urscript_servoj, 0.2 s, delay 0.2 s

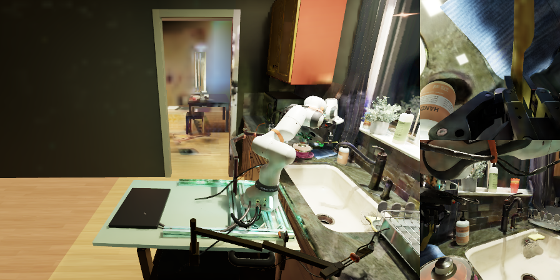R joints 42 50 7 -59 -13 118 70, 578 574 122, 17 5 -98, 32 94 10, 17. Camera -285 -1168 781, -4 93 -36, 100 5 0
servoj([0.7334, 0.8711, 0.1260, -1.0314, -0.2258, 2.0561, 1.2204])
rq_move(207)

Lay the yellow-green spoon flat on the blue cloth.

servoj([0.7771, 1.0445, 0.1097, -0.8958, -0.2316, 2.0979, 1.2489])
rq_move(255)
